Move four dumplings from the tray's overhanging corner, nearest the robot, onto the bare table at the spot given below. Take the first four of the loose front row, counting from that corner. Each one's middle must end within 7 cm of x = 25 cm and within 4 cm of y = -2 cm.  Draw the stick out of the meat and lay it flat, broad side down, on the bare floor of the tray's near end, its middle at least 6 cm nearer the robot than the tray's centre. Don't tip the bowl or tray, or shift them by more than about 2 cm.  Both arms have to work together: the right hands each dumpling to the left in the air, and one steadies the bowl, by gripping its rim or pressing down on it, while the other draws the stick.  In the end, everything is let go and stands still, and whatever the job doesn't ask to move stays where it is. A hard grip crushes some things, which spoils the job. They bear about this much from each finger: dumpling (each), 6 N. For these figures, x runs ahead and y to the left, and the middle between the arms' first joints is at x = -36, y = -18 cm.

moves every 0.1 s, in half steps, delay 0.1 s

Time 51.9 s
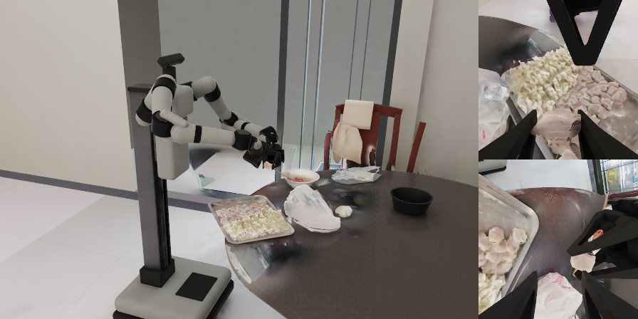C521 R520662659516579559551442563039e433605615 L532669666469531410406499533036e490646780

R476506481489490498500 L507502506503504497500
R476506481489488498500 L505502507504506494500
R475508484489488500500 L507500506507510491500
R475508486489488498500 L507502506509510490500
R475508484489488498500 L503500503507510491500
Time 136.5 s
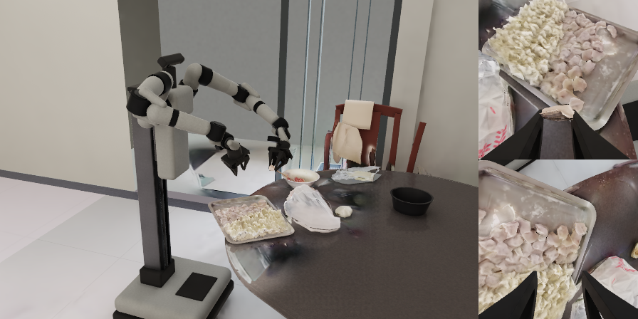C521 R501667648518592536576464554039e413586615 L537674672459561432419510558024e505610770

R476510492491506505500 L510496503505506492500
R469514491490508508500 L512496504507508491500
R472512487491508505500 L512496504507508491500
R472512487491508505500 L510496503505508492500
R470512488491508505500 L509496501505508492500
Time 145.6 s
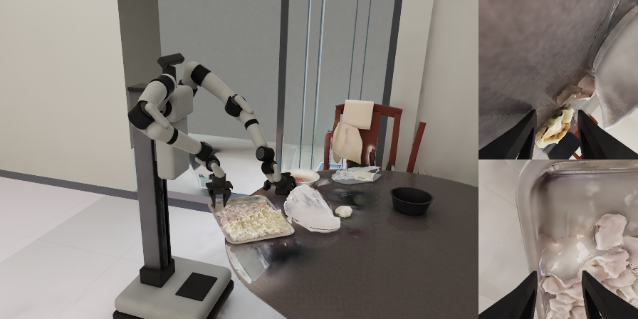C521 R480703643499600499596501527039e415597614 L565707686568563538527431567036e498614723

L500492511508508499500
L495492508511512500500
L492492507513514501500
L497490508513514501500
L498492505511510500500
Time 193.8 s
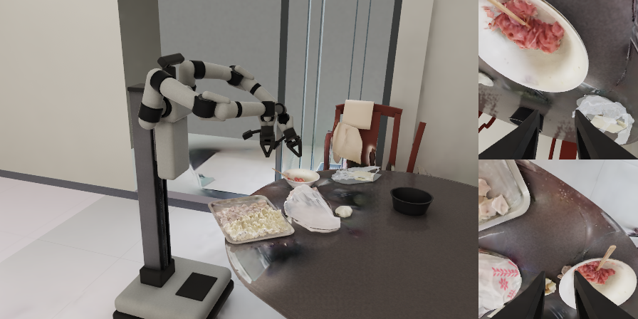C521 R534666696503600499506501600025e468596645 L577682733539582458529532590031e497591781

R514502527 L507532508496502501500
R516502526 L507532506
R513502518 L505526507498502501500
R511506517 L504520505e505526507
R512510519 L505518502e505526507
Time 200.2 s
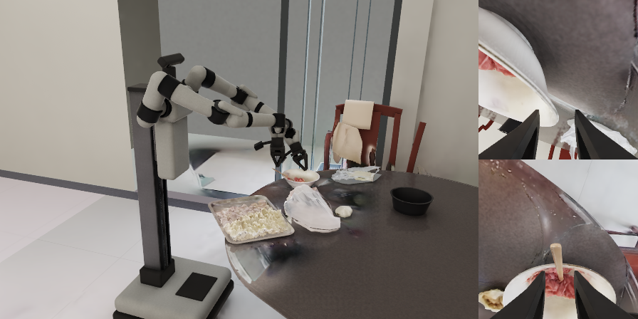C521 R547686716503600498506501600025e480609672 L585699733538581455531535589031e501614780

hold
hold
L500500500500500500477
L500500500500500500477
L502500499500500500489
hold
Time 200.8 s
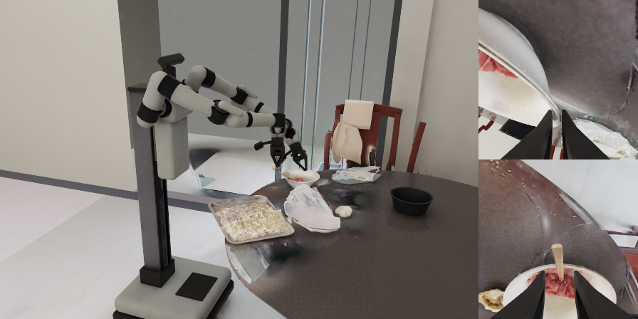C521 R547686716503600498506501600025e480610672 L585699733538581455531535589008e501614780

hold
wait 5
R500506500500498500500
R498512501500496500500
R497516499500494500500
R496514501
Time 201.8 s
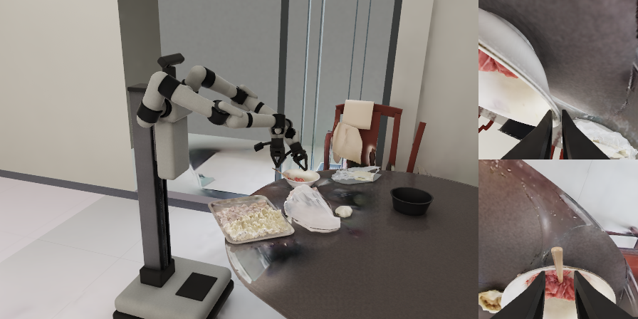C521 R547687716503600499503501600025e480610673 L585699733538581455531535589008e501614780

R498512501500496500500
R497512499
R497508499500496500500
R499508498
R500510500
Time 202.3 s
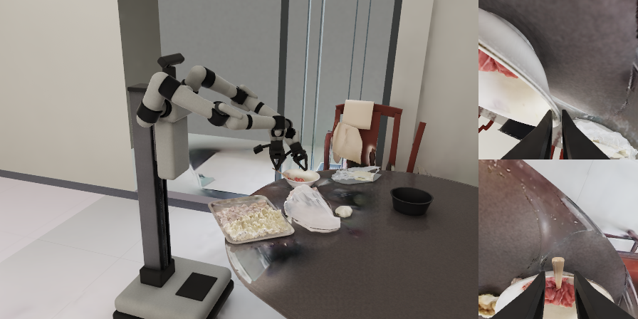C521 R546689716504600499500501600025e480612673 L585699733538581455531535589008e501614780

R501510502
R499510503
R498510501
R500510500
R500510500
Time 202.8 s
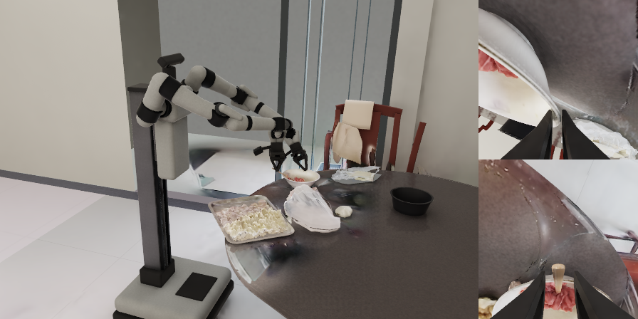C521 R546692716504600499500501600025e480613674 L585699733538581455531535589008e501614780

R498510501
R500510500
R500506500
hold
hold
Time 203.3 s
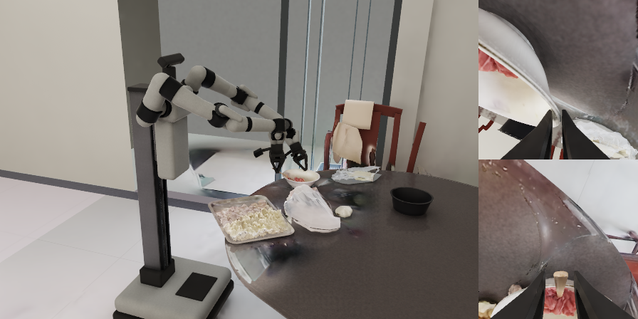C521 R547693715504600499500501600025e480613675 L585699733538581455531535589008e501614780

hold
R501500502500500500481
R501500502500500500481
R498500501500500500492
hold
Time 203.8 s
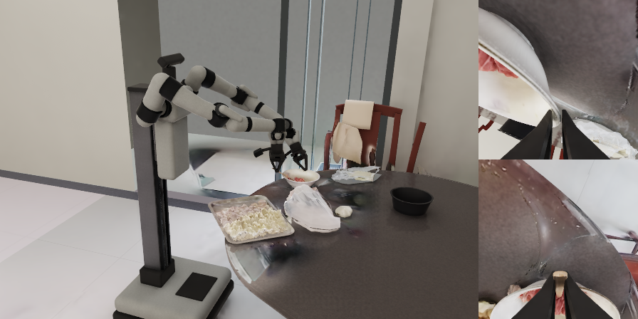C521 R546693716503600499500501600007e480613675 L585699733538581455531535589008e501614780

hold
hold
hold
hold
hold
hold
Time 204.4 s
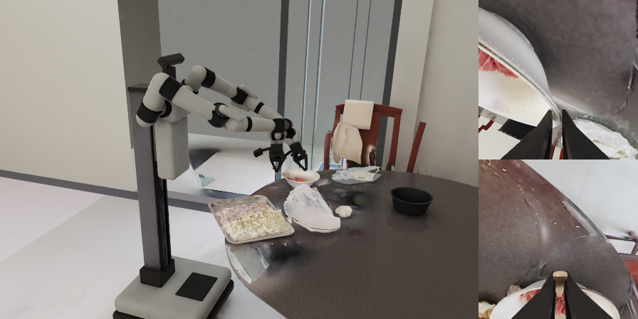C521 R546693716503600499500501600007e480613673 L585699733538581455531535589008e501614780

R492494501
R483488500
R475482501
R474482488
R483484483496502484500
R493490477495504470500
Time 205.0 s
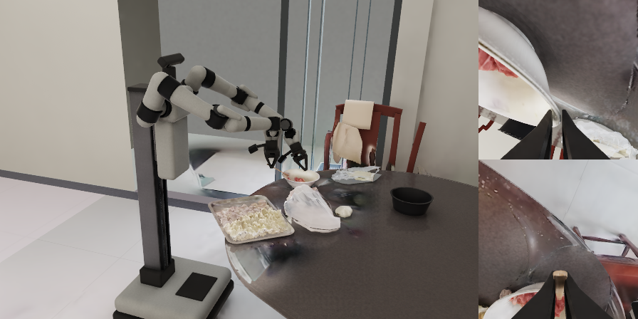C521 R540689719507600501499499600007e477613664 L585699733538581455531535589008e501614780

R495490481497502465500
R501486480499504464500
R504484481498502462500
R505482485498502462500
R507482489498502462500
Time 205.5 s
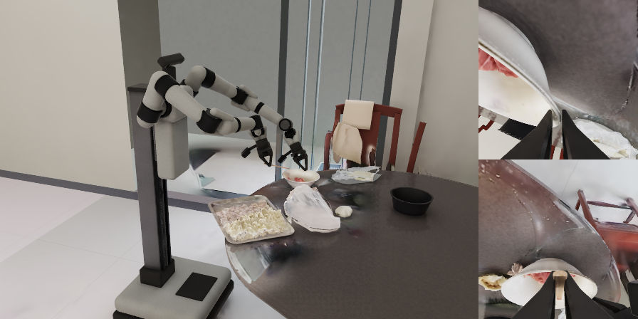C521 R538686718538592500500500600007e471613649 L585699733538581455531535589008e501614780

R509480490500502461500
R507488491500500478500
R505496490500500494500
R506498493e497510497
R508498493e497510497
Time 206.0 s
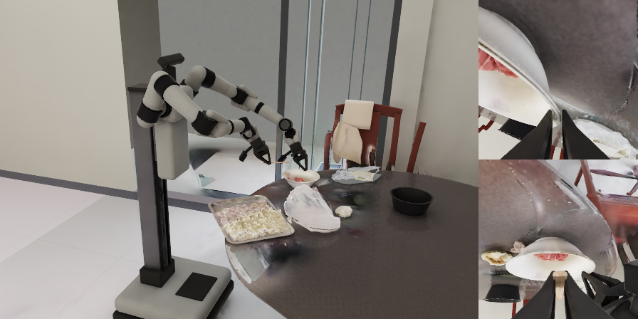C521 R538684717553585500500500600007e467613644 L585699733538581455531535589008e501614780

R507498495
R507496495
R507496495
R505498496
R503500497
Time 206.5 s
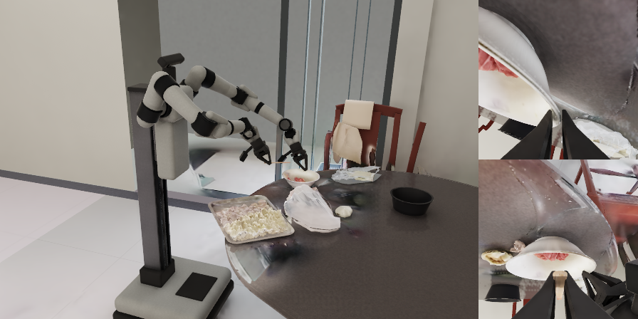C521 R539684717553585501500500600007e467614644 L585699733538581455531535589008e501614780

R500500496
hold
hold
hold
hold
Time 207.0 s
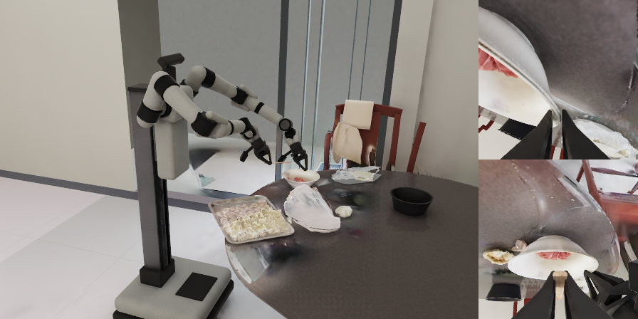C521 R539684717553585500500500600007e466614642 L585699733538581455531535589008e501614780

R500504494e497500497
R498514471499498496500e487498483
R490530440496496495500e474496465
R476546409493496494500e457494448
R461556386493492494500e442488437
R446556375496490495500e429482431
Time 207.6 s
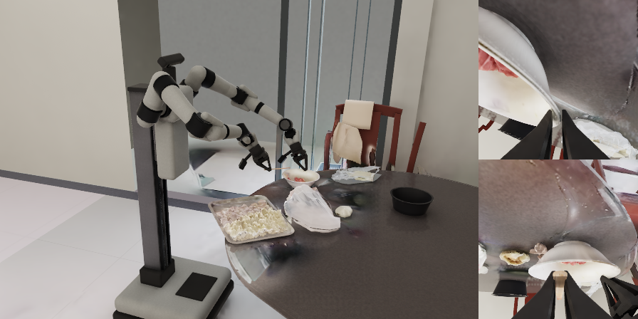C521 R536690701558581499495504600007e458612634 L585699733538581455531535589008e501614780

R428554367497490497500e416476431
R408550370498488501500e407470435
R392542380499486503500e401464443
R384530392500484504500e397460454
R377522412503484507500e398458464
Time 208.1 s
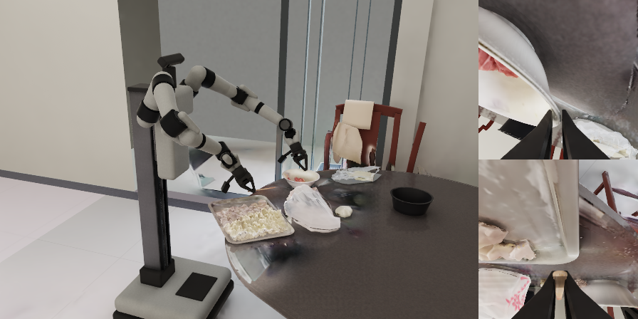C521 R512702671558582506481507598007e437605620 L585699733538581455531535589008e501614780

R377512431505488509500e405458476
R385506450507490508500e413460486
R406500465507492506500e429466493
R429496478506494504500e446474499
R457496493505496502500e468484499
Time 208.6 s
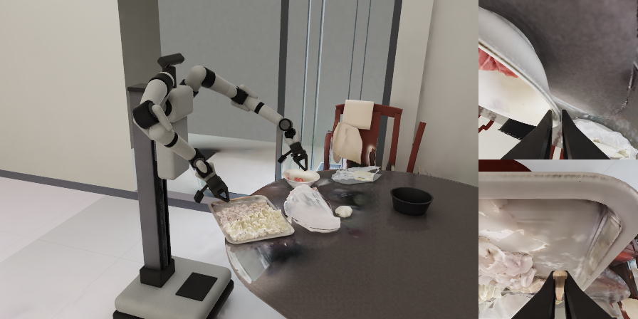C521 R486704658551585514471501596007e418597615 L585699733538581455531535589008e501614780

R483496500e487492501
R496496506
R497498510
R497498508
R497500508
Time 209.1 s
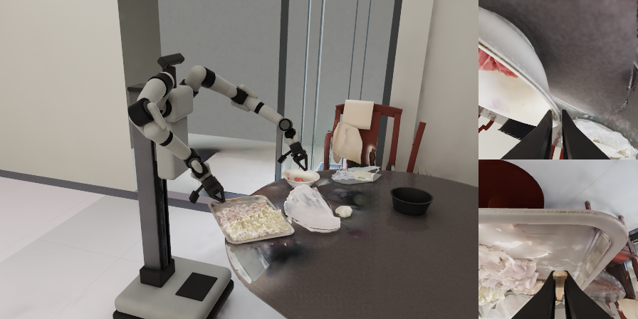C521 R484704658551585514471501596007e415595615 L585699733538581455531535589008e501614780

R497500508
R498500505
R500500504
R499500503
hold
R499502503
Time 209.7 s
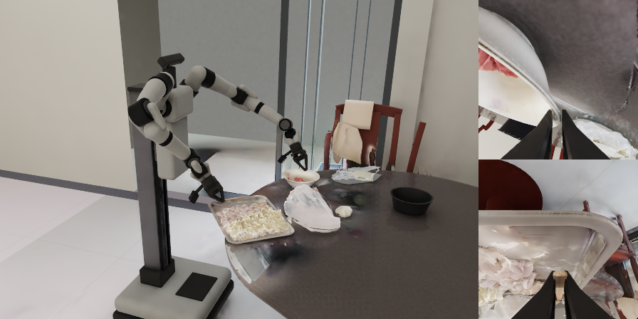C521 R484704658551585516471500596007e415595615 L585699733538581455531535589008e501614780

R501506502
R500510500
R500510496
R499512496
R500514494
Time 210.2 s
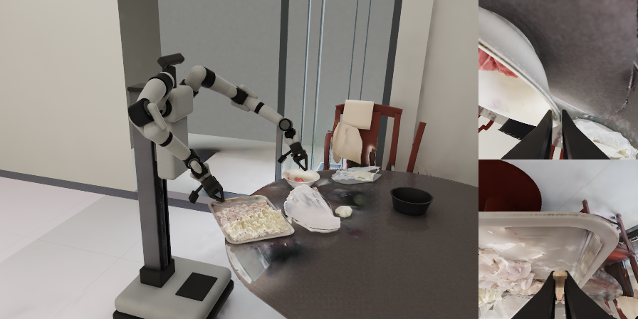C521 R484704659551584516471499596007e415596615 L585699733538581455531535589008e501614780

R502514493
R502512493e516498503
R502512493e517496504
R503510492
R508508493
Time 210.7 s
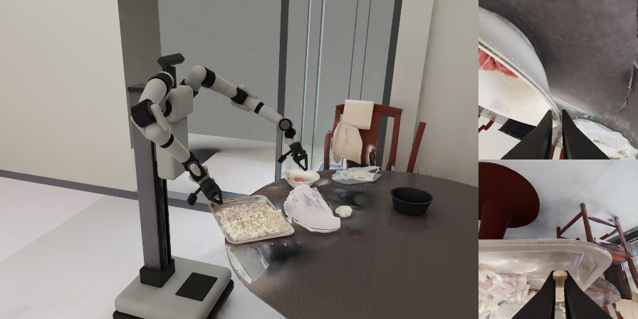C521 R482707660550585517470499595007e417597616 L585699733538581455531535589008e501614780

R504510494
R503512492
R503512490
R502512493
R502508493
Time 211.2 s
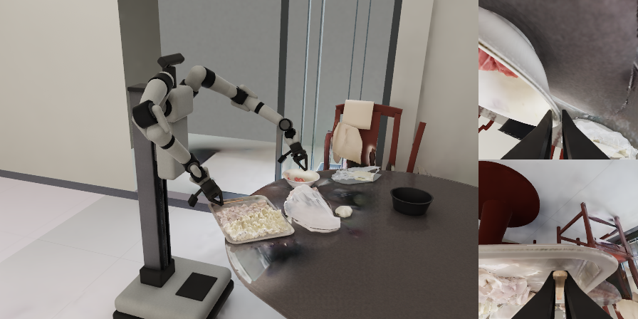C521 R483709660550585517470498595007e418597616 L585699733538581455531535589008e501614780

R503504492e510496503
R505504490e510496503
R503504492
R505502492
R502502493
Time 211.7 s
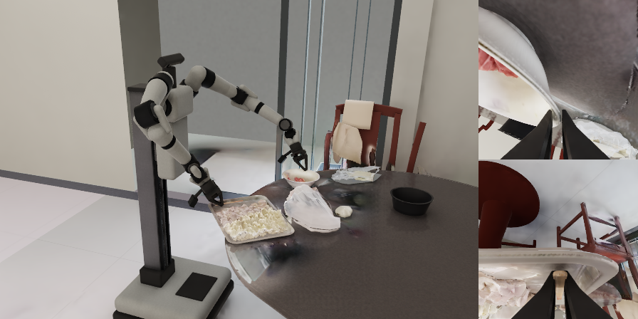C521 R483709660551585517470499595007e419597616 L585699733538581455531535589008e501614780

R502502493
hold
hold
hold
hold
R500500500500500500513 L500500500500500500524
